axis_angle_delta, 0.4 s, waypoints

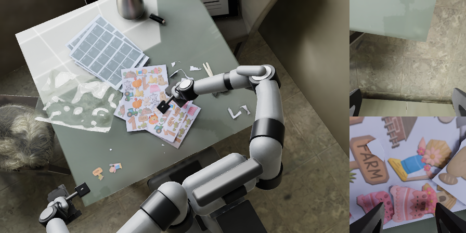R 395 -80 24, 0 -1 -100, 95 30 0, 49. L 191 500 108, 0 0 -100, -99 -15 0, 87. Camera 33 128 1391, 21 -11 -97, -46 -89 0

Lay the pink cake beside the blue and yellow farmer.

right position: 0.0 0.0 -0.8; rotation: 0.21 -0.19 -0.96 0.3; gripper: 5.0
left position: 0.0 0.0 0.0; gripper: 8.8
